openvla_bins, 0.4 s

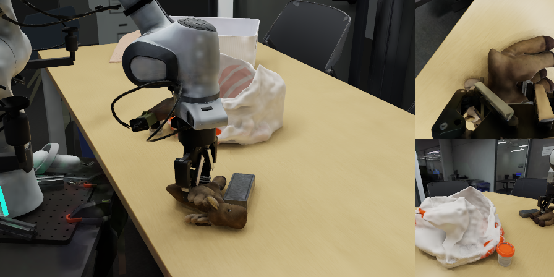R -22 107 1130, -1 91 41, 43 -37 83, 69. Camera 591, 0 -92 -40

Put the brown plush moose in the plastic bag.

128 129 128 128 128 128 45
